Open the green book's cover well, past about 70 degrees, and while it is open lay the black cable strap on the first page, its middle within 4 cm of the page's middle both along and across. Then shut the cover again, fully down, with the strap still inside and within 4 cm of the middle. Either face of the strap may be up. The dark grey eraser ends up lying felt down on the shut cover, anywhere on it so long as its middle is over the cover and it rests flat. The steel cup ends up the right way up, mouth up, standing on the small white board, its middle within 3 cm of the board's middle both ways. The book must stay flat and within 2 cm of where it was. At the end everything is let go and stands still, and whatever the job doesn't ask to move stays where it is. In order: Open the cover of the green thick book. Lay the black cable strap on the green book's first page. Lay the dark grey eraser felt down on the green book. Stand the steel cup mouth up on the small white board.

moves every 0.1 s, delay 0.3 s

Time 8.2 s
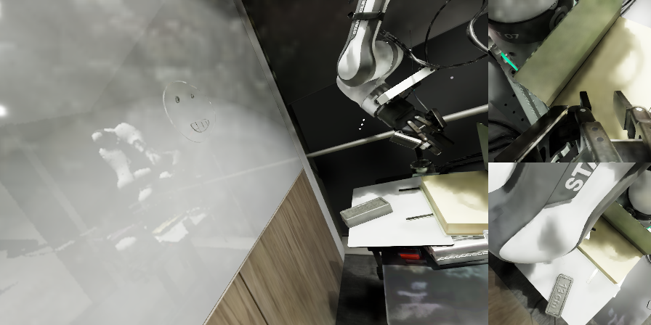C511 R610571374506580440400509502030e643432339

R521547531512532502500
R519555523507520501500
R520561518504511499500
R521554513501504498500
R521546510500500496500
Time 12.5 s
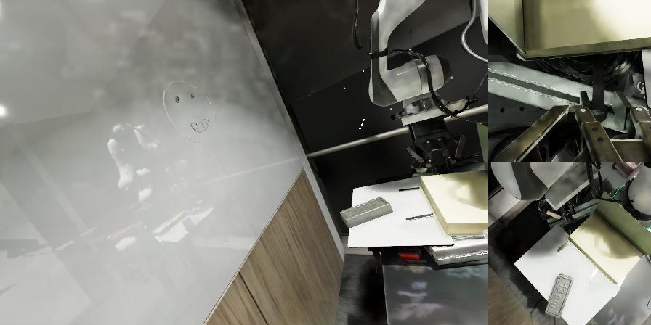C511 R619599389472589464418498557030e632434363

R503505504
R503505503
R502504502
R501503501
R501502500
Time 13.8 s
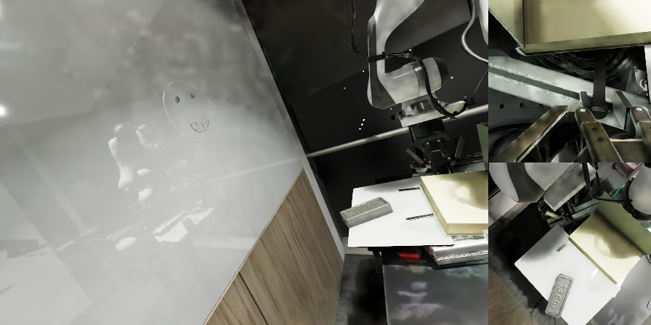C511 R620600390474589463417499556027e630435365

R501499498499500499480
R501499498499500499480
R501499498
R501499498
R501499498
R501499498
R501499498
R500499498
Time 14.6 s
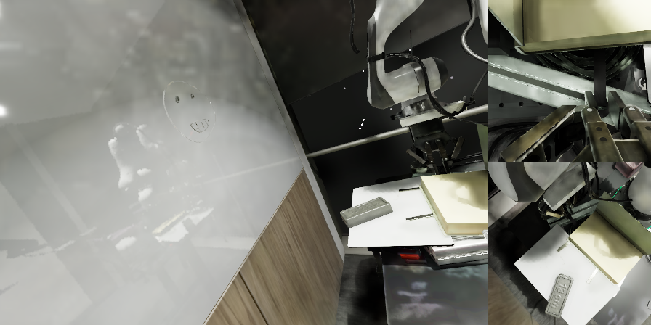C511 R620600391474589462417500556020e630435365

R500499498
R500499498
R500499498
R500499498
R500499498
R500499498
R502499503
R505498507
R507498511
R509497514
R507491511
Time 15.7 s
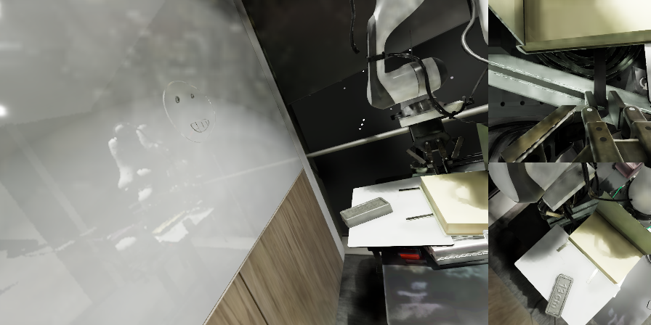C511 R620600391475589462417500555020e630435366

R505484507
R502467503499502502490
R498451501500502504490
R481446488498493507490
R466446474495483510490
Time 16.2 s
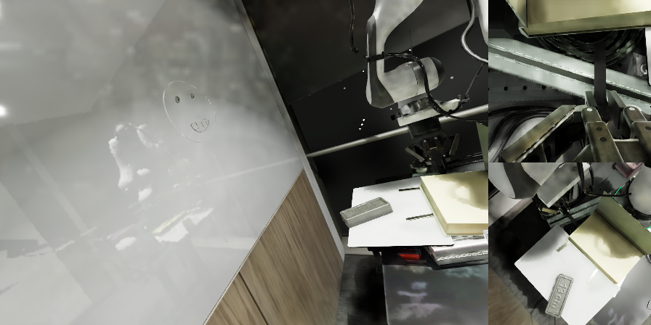C511 R624599394479590461416504554020e632435363

R454460458493471511490
R449476448493462509490
R452489444494455508490
R458497444496451507490
R464500446497450507490
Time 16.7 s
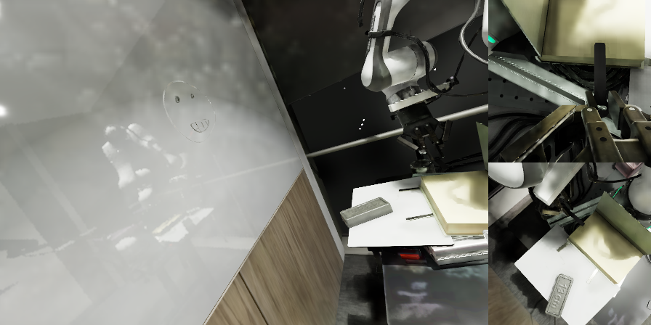C511 R614584387484585450405502532020e639432351

R468501448497451507490
R475506454497461506490
R480512460497471505490
R487515473497484504490
R493516485498493504490
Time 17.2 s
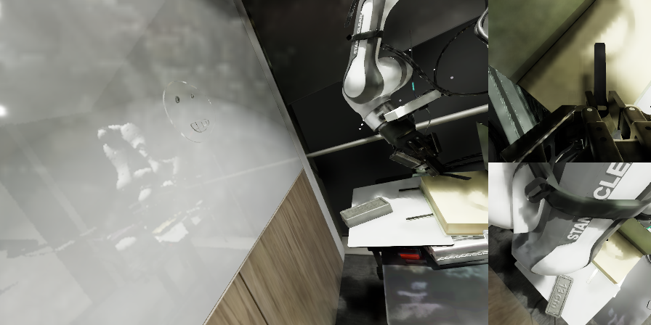C511 R601585369514583447404498472020e634432350

R497512493498498504490
R498508497499500504490
R496503498499500504490
R495501499500501504490
R494500499500501504518
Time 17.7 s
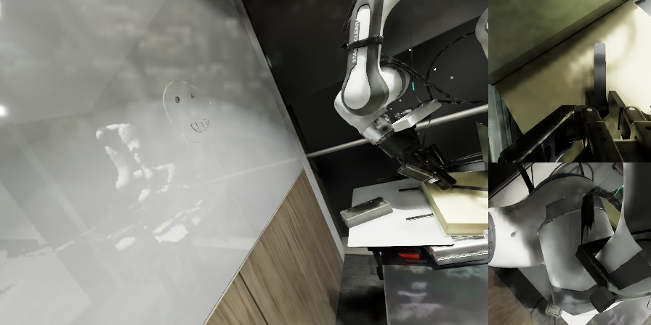C511 R599589362521582447409497458020e628432352

R494500499500501504518
R496500498500501503518
R498500498500500502510
hold
hold
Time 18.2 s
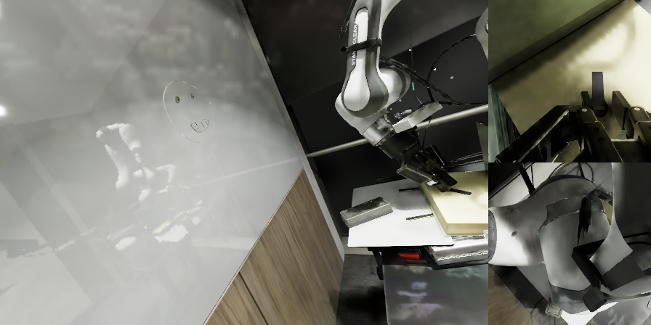C511 R598590362519583447409495459036e627432352

hold
hold
hold
hold
hold
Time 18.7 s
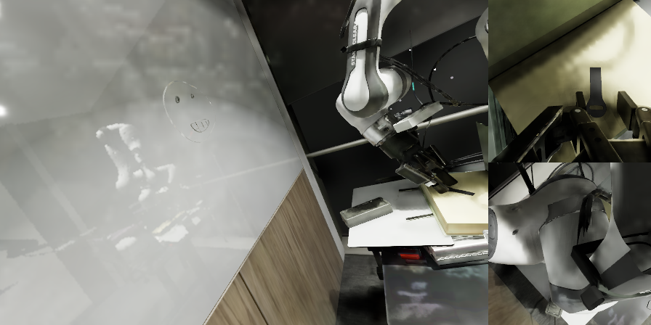C511 R598590362519583447409494459038e627432352

hold
hold
hold
hold
hold
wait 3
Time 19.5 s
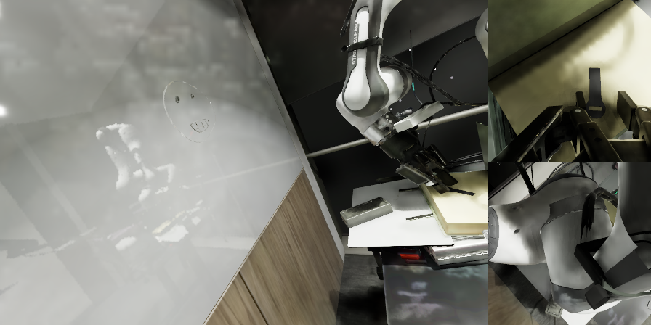C511 R597590362518583447409494459038e630432350

R500488502501502497500
R501476504503504495500
R508460505508511485500
R516447506513517477500
R524446506518522470500
R529449506521525467500
R533454505523526465500
R535458505523527464500
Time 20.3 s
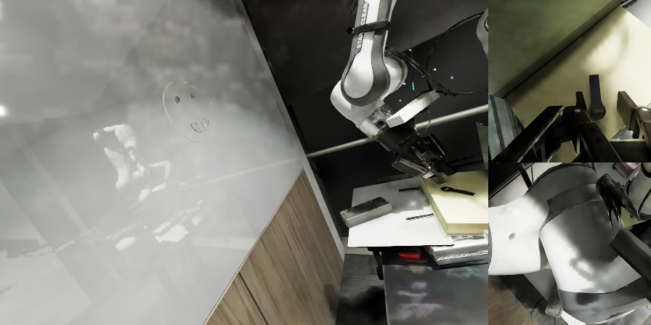C511 R600578362528584453405518475038e639432341

R536460505522527463500
R536459506522527463500
R535466504519524466500
R535474503517521469500
R534491498511515478500
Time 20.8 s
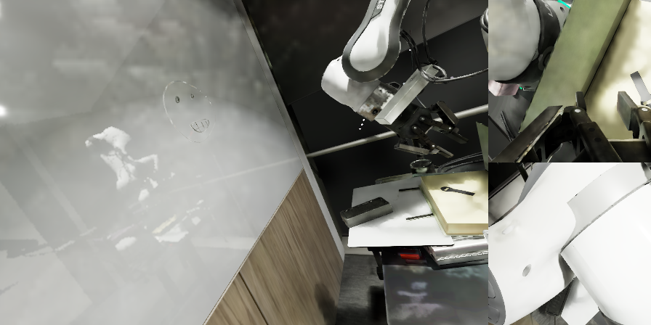C511 R611565361549579463420557516038e648433328

R533504495507509485500
R529510494503504491500
R526512495501501494500
R507510506501500496486
R491508515501500498486
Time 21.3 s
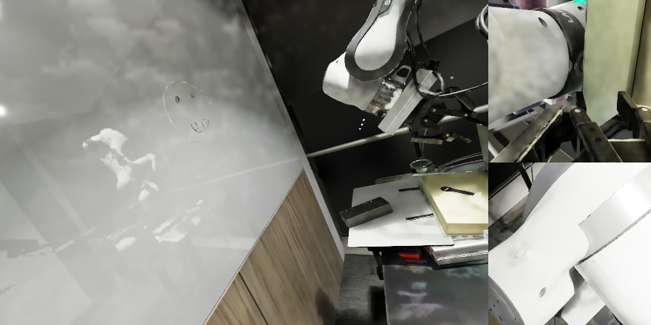C511 R620563359558572463437569535038e647434325

R473508526501500498490
R461510533
R454518536499500496500
R451527538497500495500
R456537534497500494500
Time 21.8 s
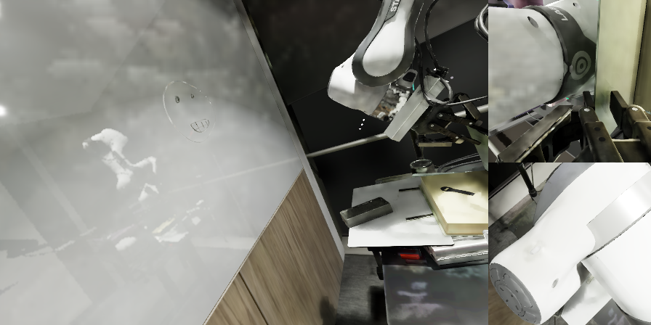C511 R617567361557574465436567538024e642433330

R461544531496500494500
R470545525496500494500
R476543522496500494500
R481535519497500495500
R483528519498500496500
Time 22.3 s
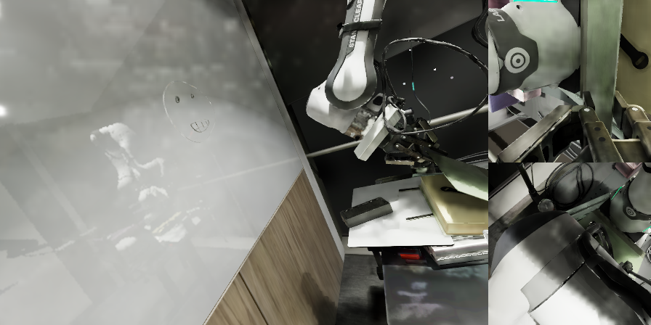C511 R601577370557574465436567538024e624432347

R483519519498499497500
R483513519499499497500
R488508516
R494506513499499497500
R499505510499499497500
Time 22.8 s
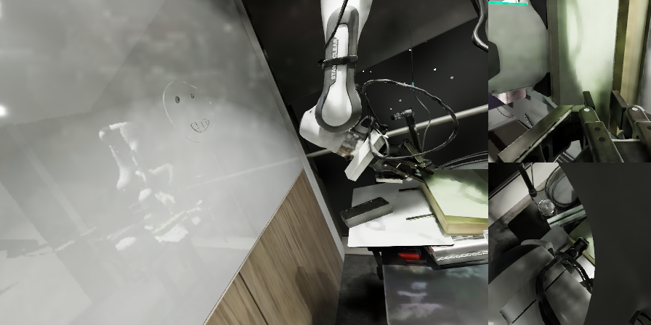C511 R595585374559572464438569537024e612437360

R501504508499499497500
R502503508499499497500
R502503508499499497500
R502503507499500497500
R502502504499500497500
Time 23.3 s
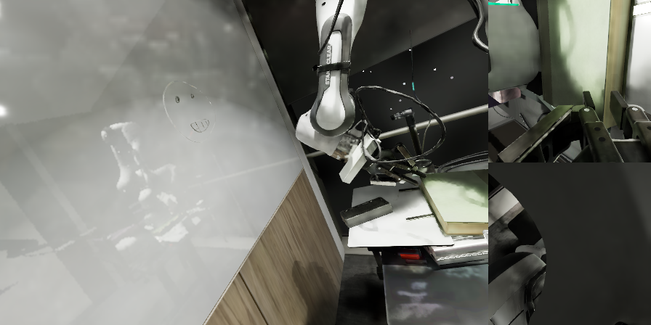C511 R593586375558573464437569537024e609438363

R502500502
hold
R500497499
R500497499
R500498499
